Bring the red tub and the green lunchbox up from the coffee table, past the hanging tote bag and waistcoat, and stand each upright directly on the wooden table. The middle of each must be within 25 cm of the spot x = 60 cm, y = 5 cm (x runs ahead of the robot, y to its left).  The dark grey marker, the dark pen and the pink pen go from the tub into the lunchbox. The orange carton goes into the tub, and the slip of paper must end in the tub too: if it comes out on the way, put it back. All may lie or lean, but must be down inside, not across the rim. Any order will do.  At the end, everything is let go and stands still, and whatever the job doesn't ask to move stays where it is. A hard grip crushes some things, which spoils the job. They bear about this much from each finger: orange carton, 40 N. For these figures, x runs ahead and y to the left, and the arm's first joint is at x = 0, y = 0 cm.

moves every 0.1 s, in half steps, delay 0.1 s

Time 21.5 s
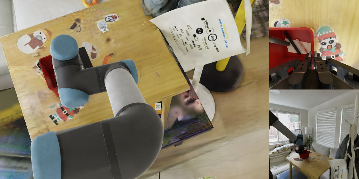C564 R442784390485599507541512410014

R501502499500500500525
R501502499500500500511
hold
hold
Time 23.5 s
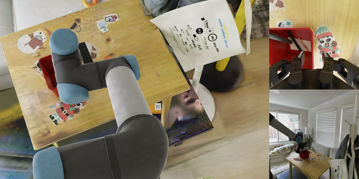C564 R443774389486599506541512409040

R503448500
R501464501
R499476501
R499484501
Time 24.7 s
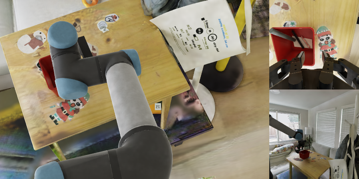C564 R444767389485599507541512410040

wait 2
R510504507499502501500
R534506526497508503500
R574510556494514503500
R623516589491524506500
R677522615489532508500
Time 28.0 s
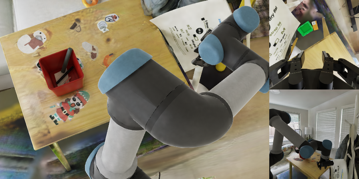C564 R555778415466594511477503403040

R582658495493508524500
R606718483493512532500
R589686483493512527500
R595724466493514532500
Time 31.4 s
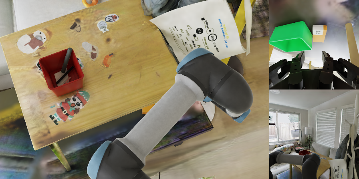C564 R541904433424564501505508400040

R457520519504490501500
R476510510503494500500
R487504504
R491502503
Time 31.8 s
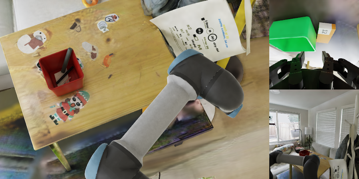C564 R536907436423564500509510401040

R494500500
hold
hold
hold
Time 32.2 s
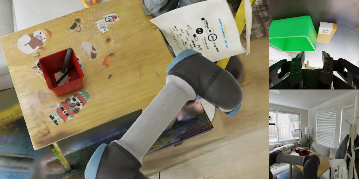C564 R535907435423564499510510401040

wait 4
R503498503
R503498503
R499508504
R494520506
R489530506503500500500
R483540505504498499500
R479546504
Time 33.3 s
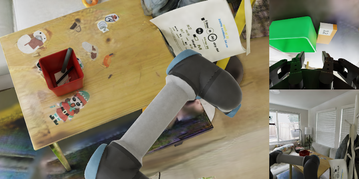C564 R534909436424564500510511401040

R476548504506498500500
R479540501
R475538500
R470536498
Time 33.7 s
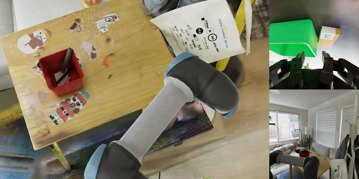C564 R533914437424565501510513401040

R465536498
R459536498
R467528498
R470526498
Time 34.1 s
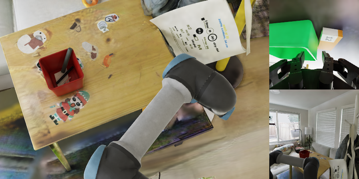C564 R529917437424565501511514402040

R473522498
R477520497
R480516497
R486512497500500500460
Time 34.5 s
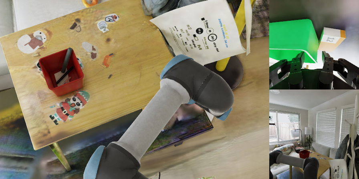C564 R527919437424565501511514402040

R489510497500500500460
R492508497500500500460
R492508497
R493506496499500501473
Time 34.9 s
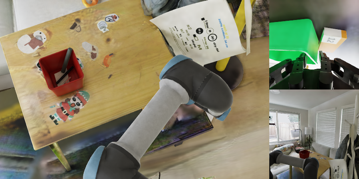C564 R526920437424565501511514402013

R494504497499500501487
hold
hold
hold
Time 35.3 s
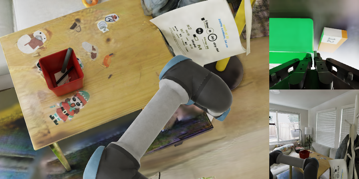C564 R525920437423564501510514401003

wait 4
R499498496
R499494496
R499482496
R500470497
R521452499499508501497
R544436502500518506497
R576414501498530510497
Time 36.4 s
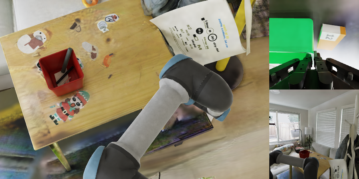C564 R525917436423564501509513401003

R603398497497542514497
R623384489494548517497
R636374482493552518497
R608400484494540514497
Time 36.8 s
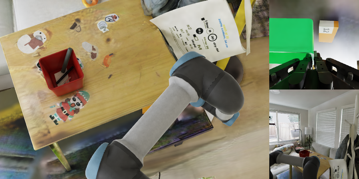C564 R537906435420559513491511401003

R611396476493540513497
R612394466491540511497
R619384453487542513497
R597404462489532508497
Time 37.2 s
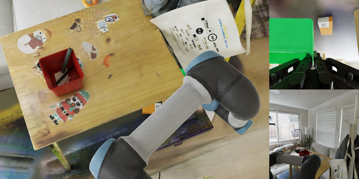C564 R549894431420555525474506404003

R600400453487532510497
R598394443486530508497
R604382432483532508497
R603372419480532508497
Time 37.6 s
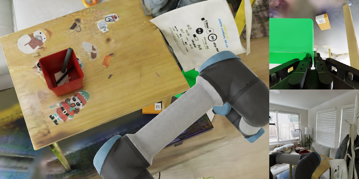C564 R560883425422553532461499408003

R581396434483524505497
R579394429482522507497
R572386422480518505497
R572374413479518504497
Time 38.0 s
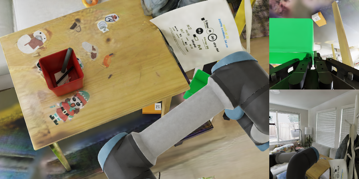C564 R570870416424554536452490413003

R566358405477516503497
R550386426482512501497
R545380423483510500497
R539374423484506498497
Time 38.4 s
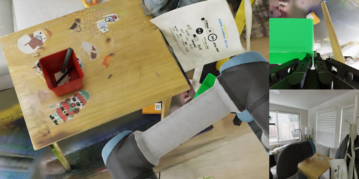C564 R576856406425556535447482417003

R535358418483504497497
R529342418484502496497
R522372437487502496497
R516366439489500494497
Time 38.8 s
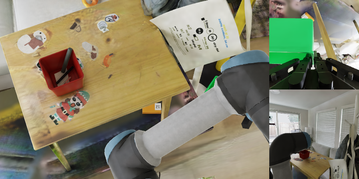C564 R580839397426559533446477419003

R509358444493500493497
R504342443496498490497
R495328449499498487497
R493364462500498489497
